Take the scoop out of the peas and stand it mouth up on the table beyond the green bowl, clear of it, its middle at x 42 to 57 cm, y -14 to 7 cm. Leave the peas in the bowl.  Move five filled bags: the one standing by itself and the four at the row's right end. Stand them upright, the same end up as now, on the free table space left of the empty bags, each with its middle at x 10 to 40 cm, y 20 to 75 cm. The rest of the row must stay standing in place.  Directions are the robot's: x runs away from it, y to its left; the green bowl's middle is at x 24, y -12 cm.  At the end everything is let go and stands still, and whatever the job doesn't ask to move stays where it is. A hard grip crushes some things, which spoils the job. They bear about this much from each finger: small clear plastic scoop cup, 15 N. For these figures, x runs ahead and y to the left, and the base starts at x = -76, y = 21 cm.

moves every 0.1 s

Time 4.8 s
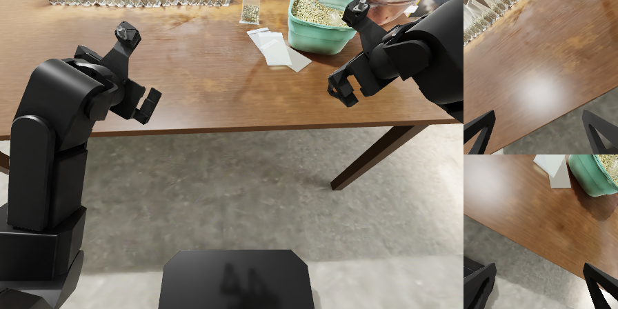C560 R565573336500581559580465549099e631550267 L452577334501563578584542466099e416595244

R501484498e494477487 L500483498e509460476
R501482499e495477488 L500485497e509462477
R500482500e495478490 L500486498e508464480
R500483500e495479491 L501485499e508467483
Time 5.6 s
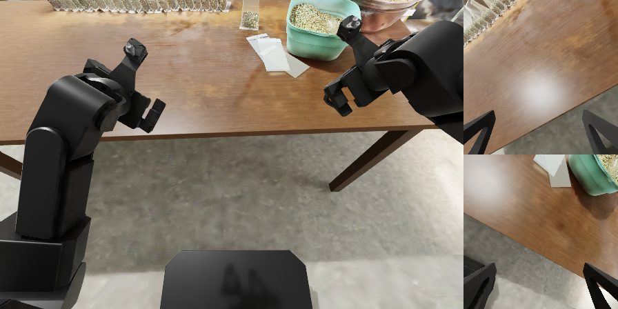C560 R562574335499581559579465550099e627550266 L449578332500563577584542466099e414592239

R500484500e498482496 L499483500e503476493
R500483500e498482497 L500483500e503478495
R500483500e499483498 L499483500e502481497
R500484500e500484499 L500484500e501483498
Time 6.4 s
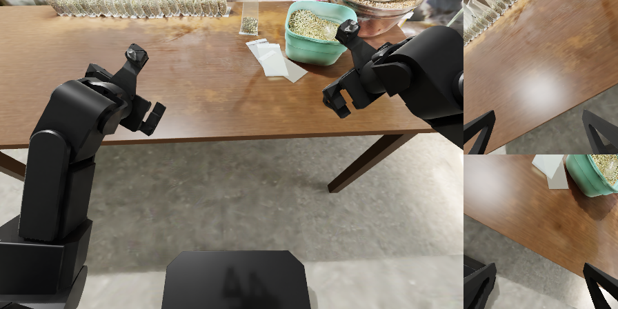C560 R562581337499581559580465549099e627556267 L449585334499564577584542466099e415598240

L501496501
L501496501e501495497
L501496501
L501496501
L501497501
L500497501
L500498501e501495497
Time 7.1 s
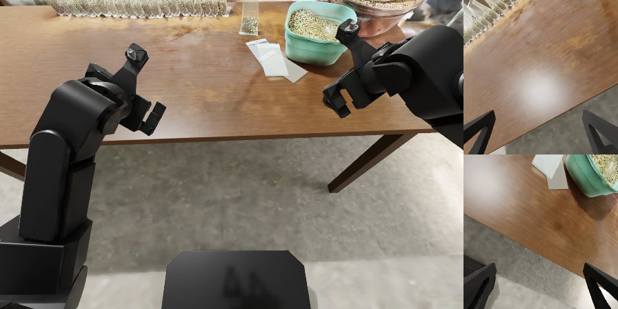C560 R563581337499581559580465549099e627556267 L449585334500564577584542466099e415598241

L500498501e501495497
Le501495497
Le501495497
Le501496497
B505501499
B510501498
B515502498
B518502497
B520503497
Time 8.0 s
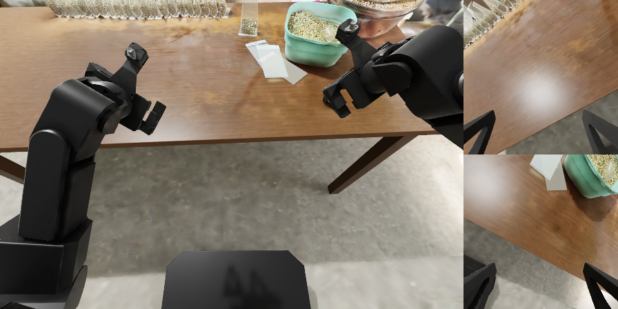C560 R562581342499581559579465549099e627556272 L448585338499564577584542466099e415598244

B520503498
B520503498
B520504498
B520504498
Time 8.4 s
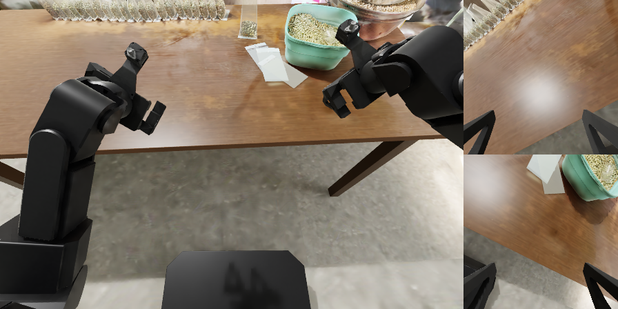C560 R561579336500581559580465548099e625555265 L447583334500564577584542465099e413597240

B520504497
B520503497
B520503498
B520503498
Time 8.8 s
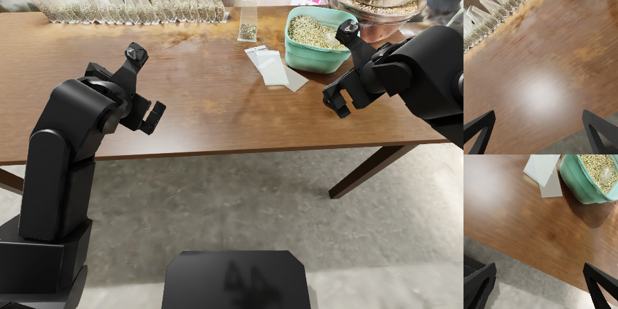C561 R561579340500581559580465549099e626555269 L448583338500564577584542465099e414597244

B520503498
B520503498
B520503497
B520503497
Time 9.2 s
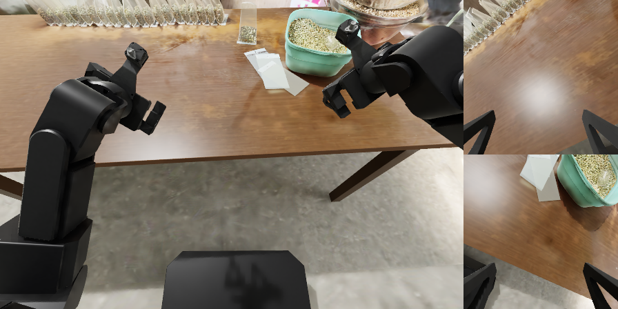C561 R564581338500581559580465549099e629557267 L451586336500564577584542466099e416599242

B520504497
B520504498
B520504498
B520503498
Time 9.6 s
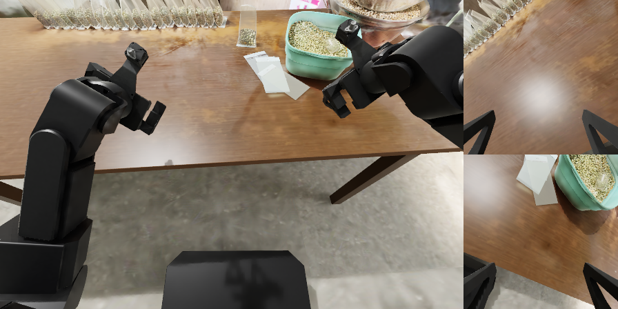C560 R564582339499581559580465549099e629557269 L450586336499564577584542466099e417599242

B520503498
B520503497
B520503497
B520503497
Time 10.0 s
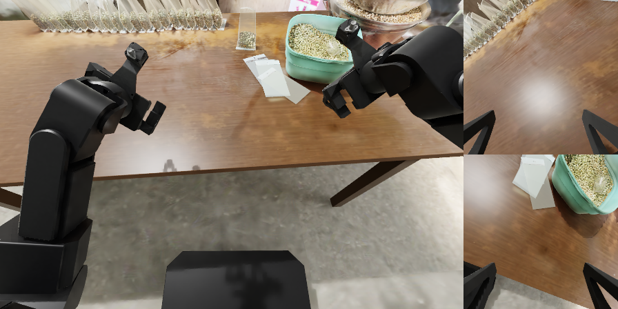C560 R562577337499581559580465549099e627553267 L448581334499564577584542466099e415595239

B520503498
B520503498
B520504498
B520504498
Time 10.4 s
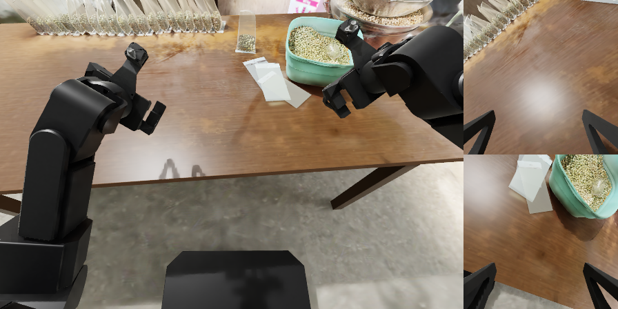C560 R562583337500581559580465549099e627559267 L449587335500564577584542466099e415600241

B520504497
B520503497
B520503498
B520503498
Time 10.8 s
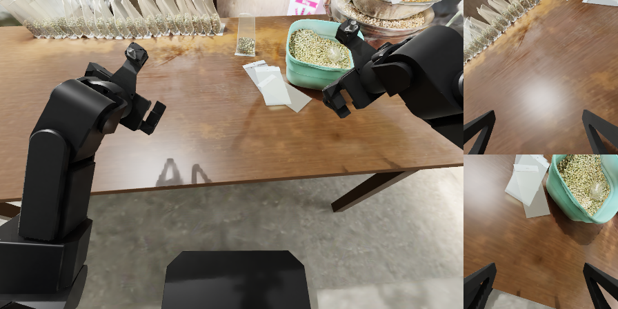C560 R563581340499581559580465549099e628556270 L449585337500564577584542466099e416598243

B520503498
B520503497
B520504498
B520504498
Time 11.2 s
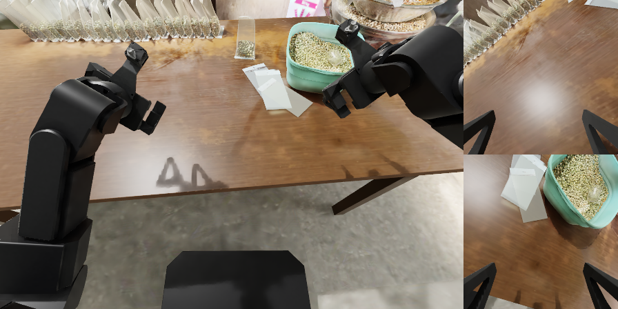C560 R563575341499581559580465549099e628551271 L449579338499564577584542466099e416592244

B520504497
B521503497
B521503498
B521503498
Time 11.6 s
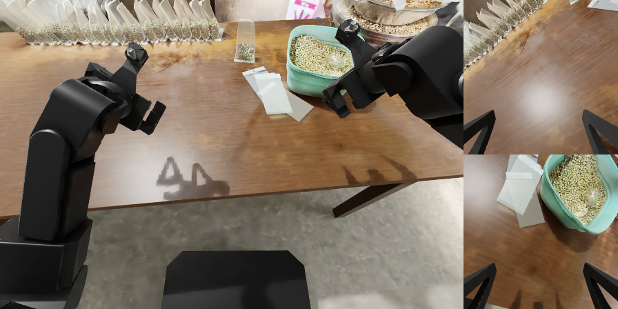C561 R563583337500581559580465549099e628559266 L449587334500564577584542466099e415600240

B520503498
B520503497
B520503497
B520504498
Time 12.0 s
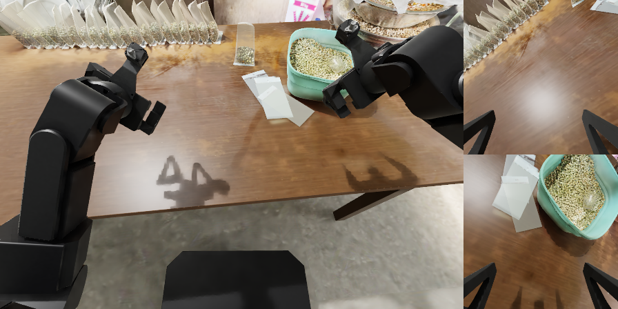C560 R561580337500581559580465549099e625555266 L447584335500564577584542465099e413597241

B520504498
B520504498
B520503497
B520503497
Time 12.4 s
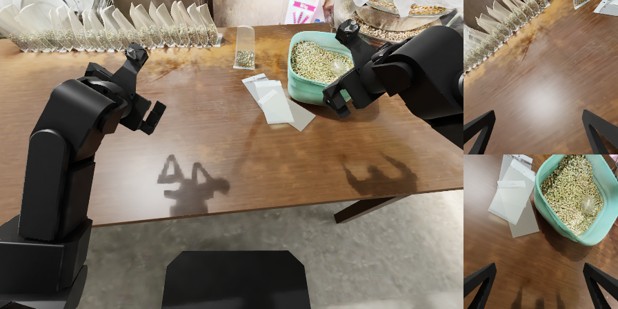C560 R567580339499581559580465549099e632556268 L453584336500564577584542466099e420597242

B520503498
B520503498
B520504498
B520504498
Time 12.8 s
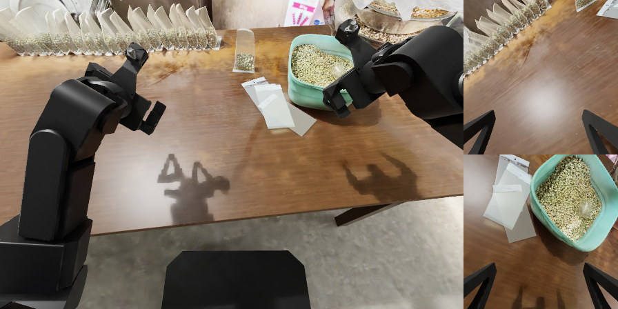C560 R562581337499581559580465549099e627556267 L449585335500563577584542466099e415598241

B520504497
B520503497
B520503497
B520503498
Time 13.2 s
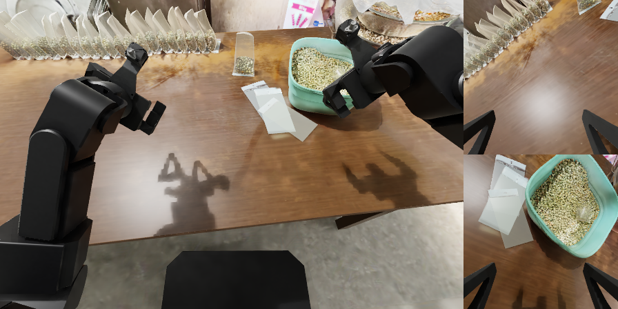C560 R565576337500581559580465549099e630551267 L452580335500563577584542466099e418593241

B520503498
B520503498
B520503498
B520504498
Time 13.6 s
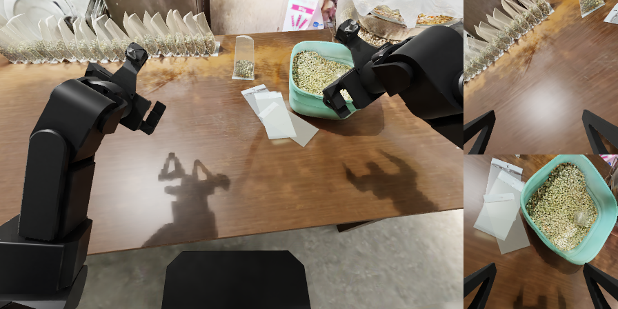C561 R562579338500581559580465549099e627555267 L449584336500563577584542466099e415597242

B520504497
B520504497
B520503498
B520503498
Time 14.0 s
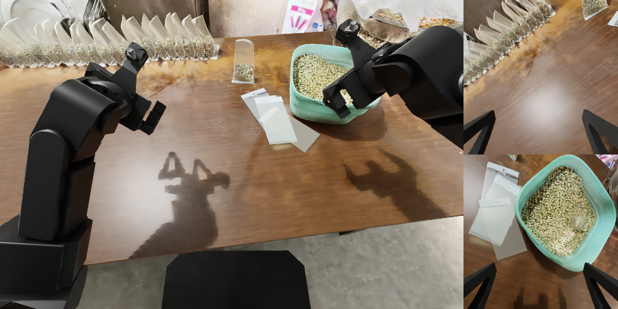C560 R563579341499581559579465550099e628554271 L449583337499563577584542467099e417596243

B520503498
B520503498
B520503497
B520504497
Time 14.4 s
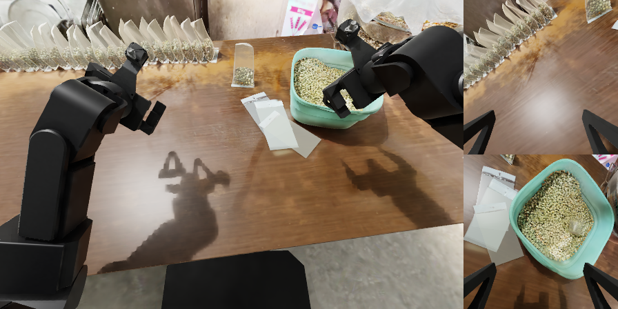C560 R560585337500581559580465549099e625560266 L447589335500563577584542465099e413602241

B520504497
B520504498
B520503498
B520503498
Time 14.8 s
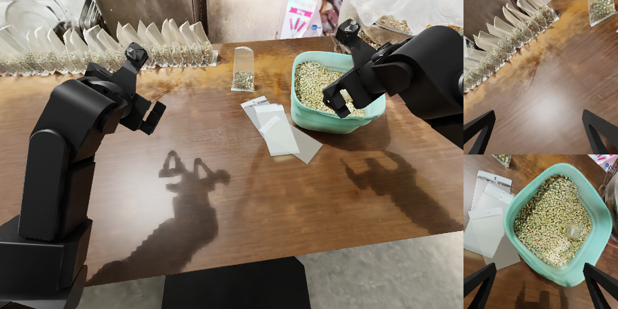C560 R564581339500581559580465548099e628556268 L450585337500563577584542465099e416598243

B520503498
B520503497
B520504497
B520504498
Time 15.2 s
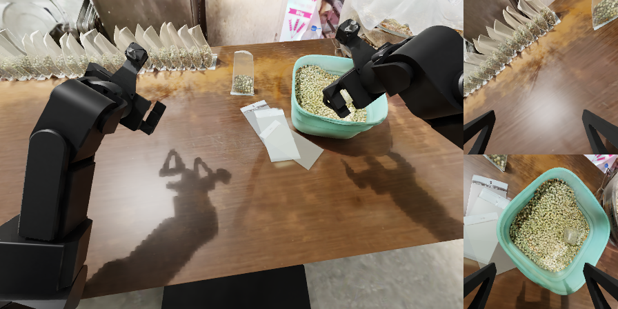C560 R562580337499581559580465549099e627556266 L449584334500563577584542466099e415598240

B520504498
B520503498
B520503498
B520503497
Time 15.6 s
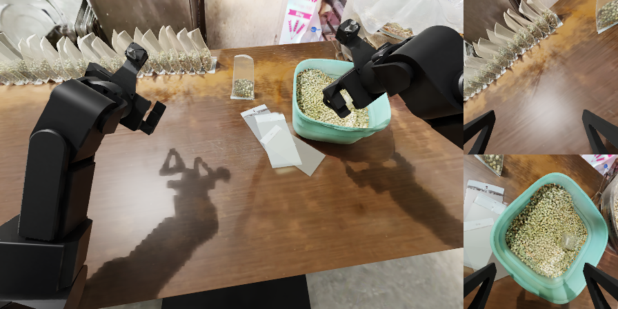C559 R563580338500581559580465548099e628555266 L450584336500563577584542465099e415597242

B520503497
B520503497
B520503498
B520504498
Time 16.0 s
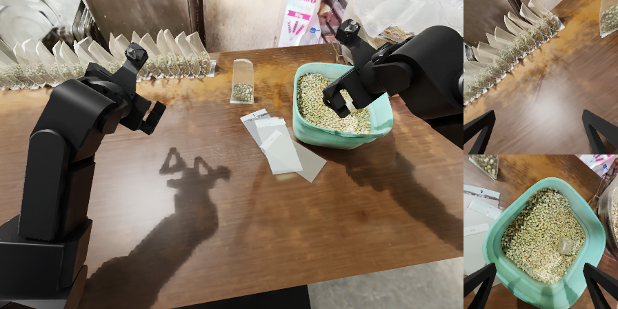C561 R563581337500581559580465548099e628557266 L450585335500563577584542465099e416599241

B520504498
B520504498
B520503497
B520503497
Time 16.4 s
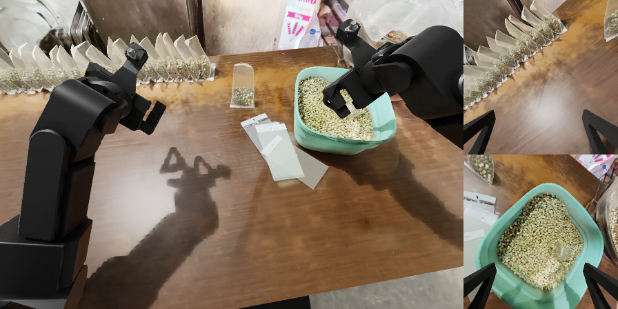C560 R560583336499581559580465549099e625559266 L447587334500563577584542466099e413601239

B520503497
B520503498
B520503498
B520503498
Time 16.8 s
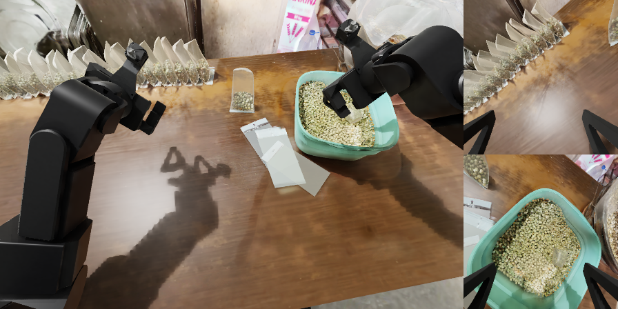C561 R566580332501581559581465547099e629556260 L452585332501563577583542464099e417598238

B520504498
B520504497
B520504497
B520503498
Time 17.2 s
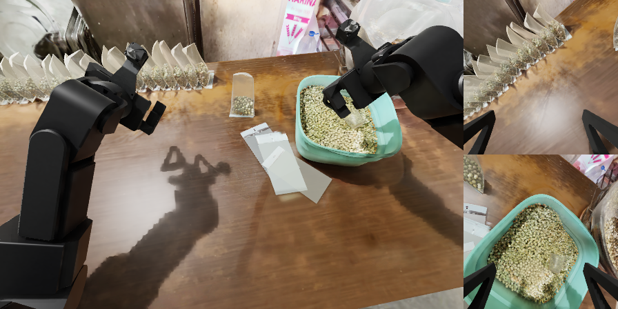C560 R563582339500581559580465549099e627557268 L449586336500563577584542466099e415599242

B520503498
B520503498
B515503498
B510502499
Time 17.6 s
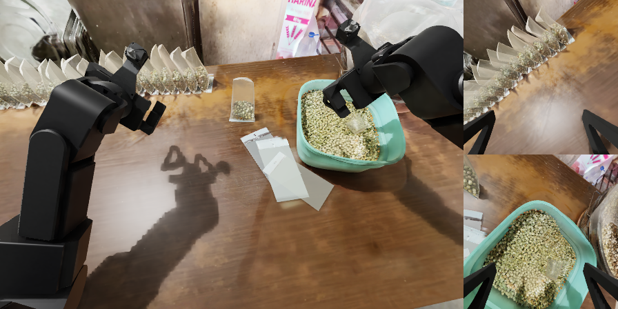C561 R561581337500581559580465549099e626557266 L448586334500563577584542466099e414599240

B505502499
hold
hold
hold
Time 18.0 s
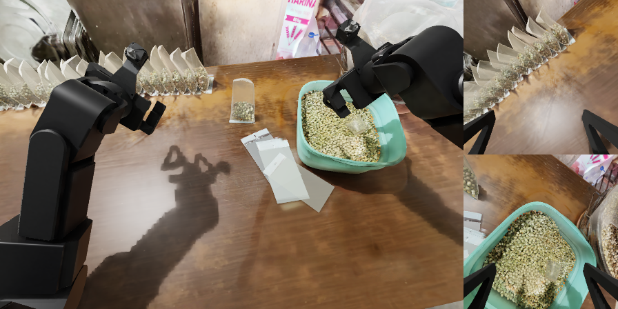C561 R561581336500581559580465549099e626557266 L448586334500563577584542466099e415599240

R491500505499497503460 L503499509499497495460
R482501509498494506460 L506498519499494489460
R470502518497491511460 L512497535498490481460
R460502524496488514465e486496523 L513499545497487476461
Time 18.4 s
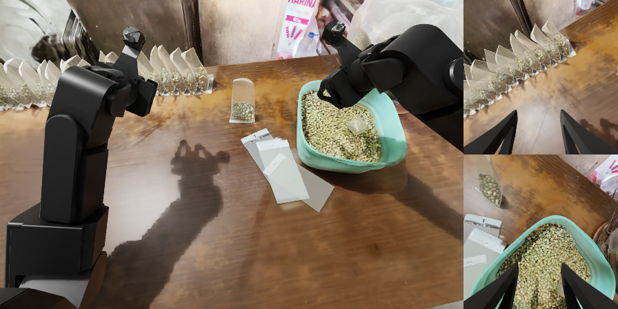C561 R551583339482582554576477561041e623558269 L450584342503564577594525475040e422600247

R458504530495487515481e482496527 L515503551496486474477
R458507530495486514494 L515507551495486474493e540496538
R457514530494488515500 L515511551494486473500e538493536
R457517529493487515500 L513514550494486474500
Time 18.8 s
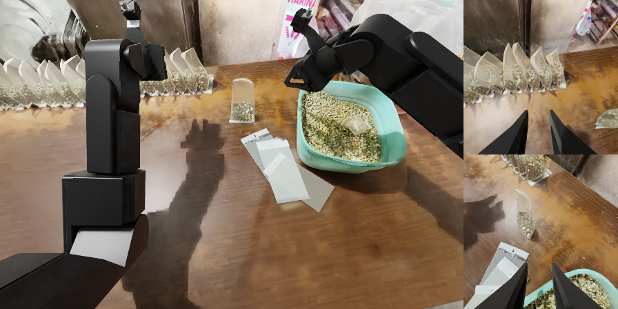C561 R531586348451577540562498579028e614559279 L455586362511564576599487496024e438600261

R465514527494490513500 L514516546495488476500
R473514525494493510500 L516518540495490478500
R481511517495495507500 L509515528495492485500
R488508514497498504500 L507511518496496490500e503492513
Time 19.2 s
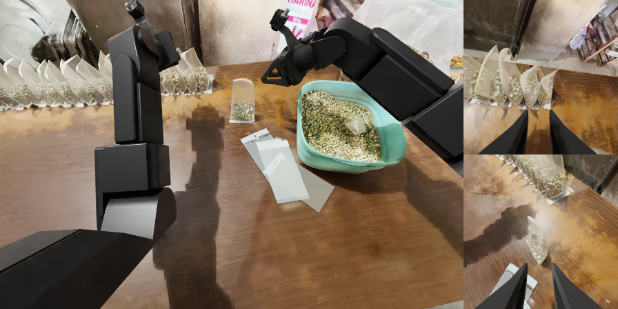C561 R520591356437572529551510585028e605561286 L460591376518563575591461511024e449597270

R494502507 L504504509499498495500e496495506
R498500504 L500502503
R498497501 L498499502
R497497501 L498499502
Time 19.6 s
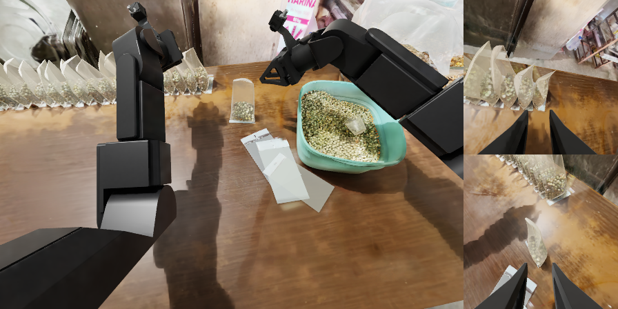C561 R520592357436572528551512585028e604561287 L461592377520563575590458512024e449596271

R497497501 L498499502
R498498501 L498499502
R498499500 L498499501
L499498501
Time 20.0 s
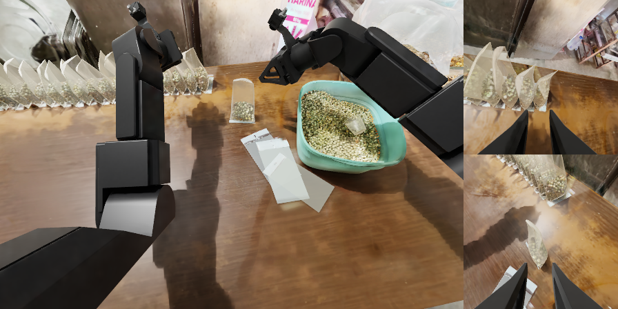C561 R519591357436572528551512585028e604561287 L461592377519563575590459512024e449596271

hold
hold
hold
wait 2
R494508500500502500500 L505509506499498500500
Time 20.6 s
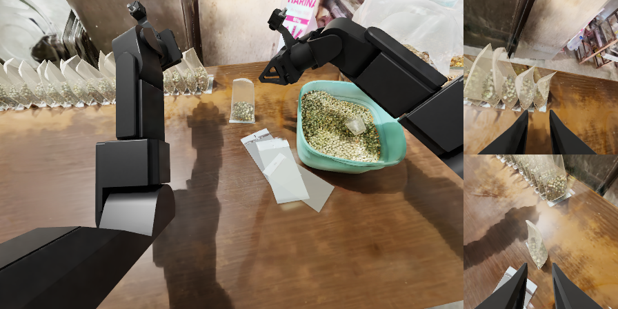C561 R519591357436571529551512585028e603561288 L460592378518563575591460513024e449596272

R487518501500503500500 L510517511499496500500
R484524500500502499500 L515521513498498499500
R485528499 L519520513499500498500
R489524502 L516516515e498492510
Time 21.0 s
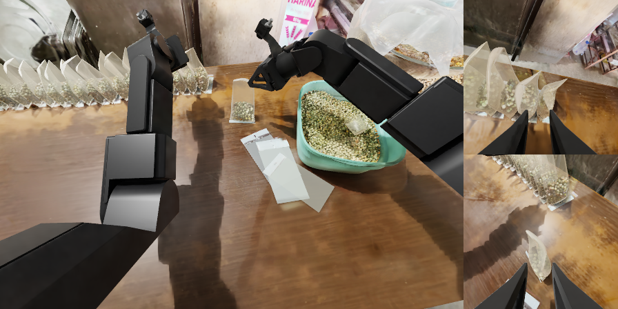C561 R512597359436570531553511584028e598564289 L462598384514563577590459517024e451594274

R490521505 L513515515e494490512
R491519505 L507515513
R492517504 L500514511
R497511502499501499495 L502509505498500499495
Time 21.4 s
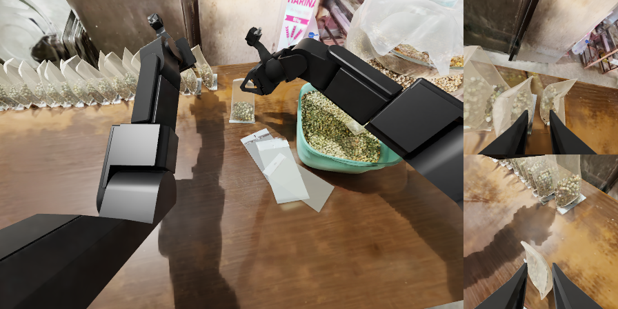C561 R508602361436571531553512584027e593565291 L465603389514563576590460517023e450592277

R501507500500501499495 L502504501498500499495
R503504499500501499491 L502500500500500499491
R503504499500500499491 L502499501500500499491
R502503498500500499491 L503499500500500499492
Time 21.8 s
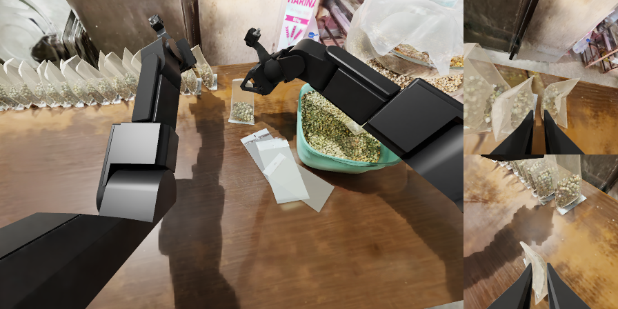C561 R507603361436571531554512584014e593566291 L465604389514564575590460517010e450591278

R503504499500501499493 L503498500500500499495
R502503498500500499494 L503498500500501499495
R502503498499500499495 L502498500500501499495
R502503498499500499495 L502498500
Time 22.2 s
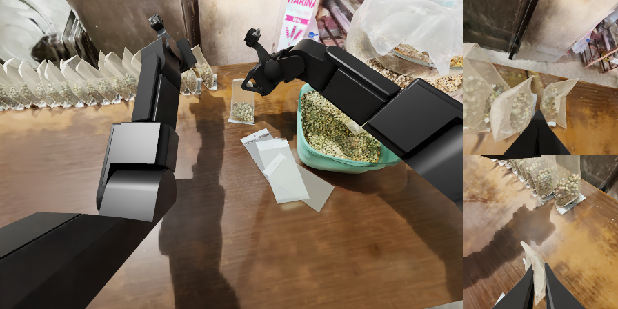C561 R508603361437571531554511583010e593566291 L465604389514564575590460517000e450591278

R502502499500500500495
R501502499500500500506
R500494497 L501491500501500499506
R500487496 L503483500
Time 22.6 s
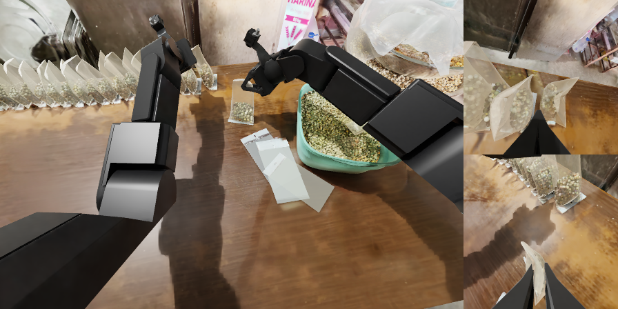C561 R508603360438572531554511583010e593566291 L465604389515565575590460517000e449591278

R499483496 L503480501e494494506
R500481498 L503478502e493494506
R501482502 L501486501502501503500
R501485504 L495493501
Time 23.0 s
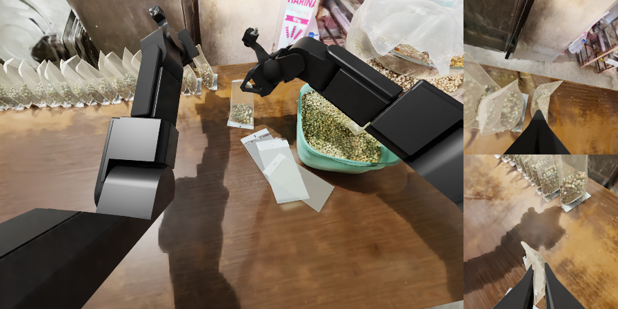C561 R507601358438573529554512584010e594566290 L468599389516564575589458517000e449590280

R502487505 L496497500
R502487505 L496497500
R502488505 L496497500
R502487505 L496497500
R502491504 L498497500
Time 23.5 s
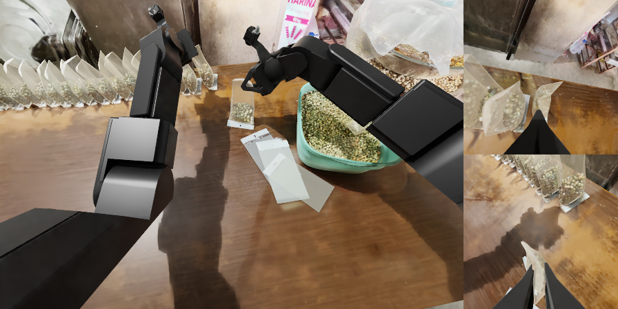C561 R507600358438572530554512583010e594566290 L467598389515564576590459517000e448590280

R500492503 L499498500
R500494503
R500496502
R500498501
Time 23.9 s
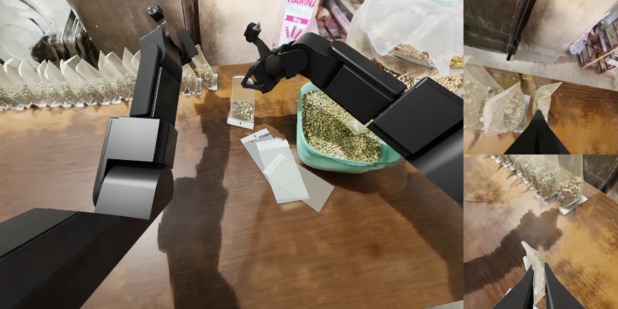C561 R507599359437572530554512583010e594565291 L467598389515563576590459516000e448590280

hold
hold
L498494491500504500530
L496488481500509500530
L492488480501508500520
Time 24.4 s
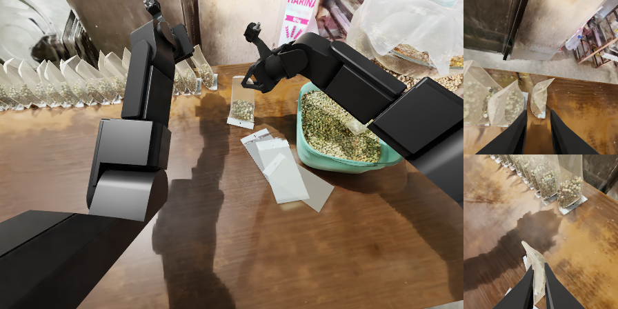C561 R507599359437572530554512583010e594565291 L466593386520563575591460509027e445590278

L493496482500506500500
L500501489499504499500
L502502495
L503505497
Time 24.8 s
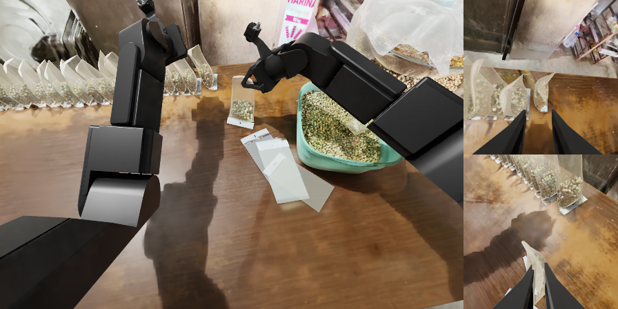C561 R507599359437572530554512583010e594565291 L464591383523563574592460506029e442591276

L503506497
L503506497
L503506497
L502504498
L502501499
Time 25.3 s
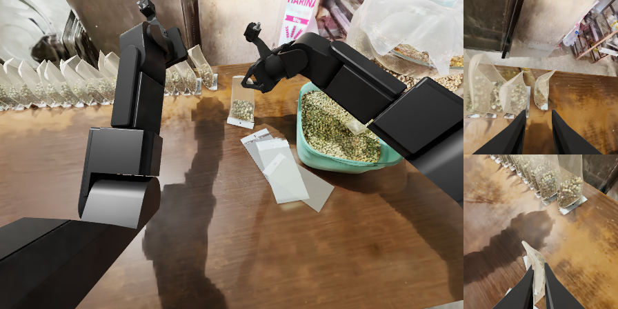C561 R507599359437572530554512583010e594565291 L465593382524564573591460506029e442592276

hold
hold
L505505503500495500500
L509509507500490500500
L517515510499492499500
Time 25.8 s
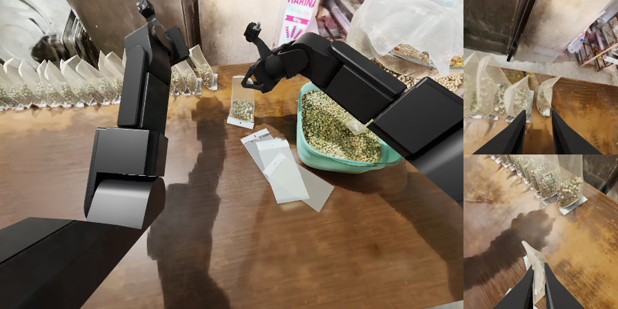C561 R507599359437572530554512583010e594565291 L465594384517562576590459513029e445592276

L520520514498495499500
L509519517498497500500
L505512519e497487515
L503507519e494486516
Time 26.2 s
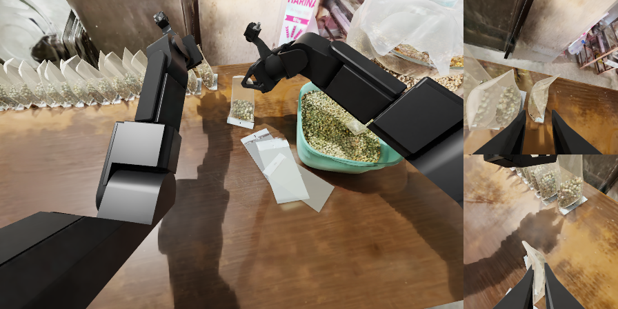C561 R507599359437572530554512583010e594565291 L471601389516563576589457517029e449590279

L500508517
L493506510499499502495
L494502505499499501495
L495498504500499501491
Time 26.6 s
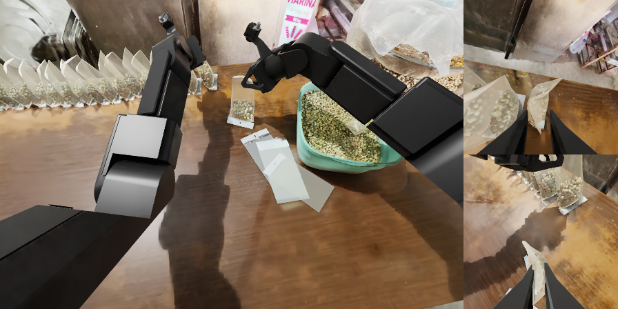C561 R507599359437572530554512583010e594565291 L471604391515564576589458517023e449588281

L495498504500499501491
L495497504500499501491
L495497504500499501492
L496496503500500501493
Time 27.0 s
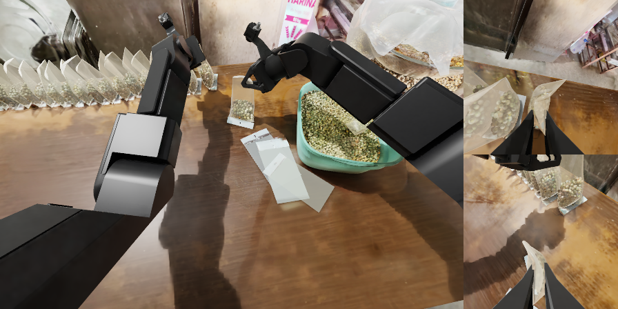C561 R507599359437572530554512583010e594565291 L471604392515564575589459517010e449588281

L497497502500500500495
L498497502501499500495
L500497501501500500495
L501498500500500500495
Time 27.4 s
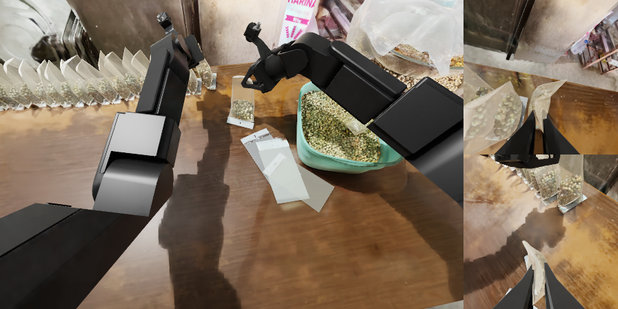C561 R507599359437572530554512583010e594565291 L470604392514564576589459518007e448588282

L501498500500500500495
L503490501501500500506
L505483500
L506480501
L506477502
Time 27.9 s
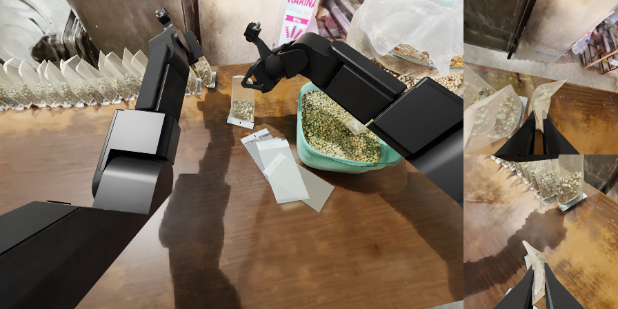C561 R507599359437572530554512583010e594565291 L470601392514565575589459519007e448587283

L504484501e496495504
L504491500e496497502
L503495499
L497495500
